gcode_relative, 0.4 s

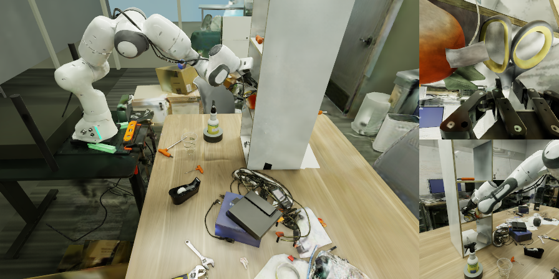R 827 144 370, 70 28 -66, -37 93 1, 21. Camera 579 -1000 872, -1 80 -59, 100 1 0

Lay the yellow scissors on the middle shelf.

G91 G1 X4.6 Y2.1 Z-17.8 A0.0 B0.0 C0.0 S0.3
